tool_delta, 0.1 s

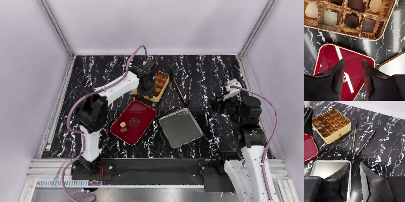R 263 691 432, -41 25 88, 91 0 42, 22. L -29 835 542, 11 91 39, 98 -4 -18, 32. Camera 938, 0 86 52, 100 0 0

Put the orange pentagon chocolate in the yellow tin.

R500500500500500500499 L481478481505509477499
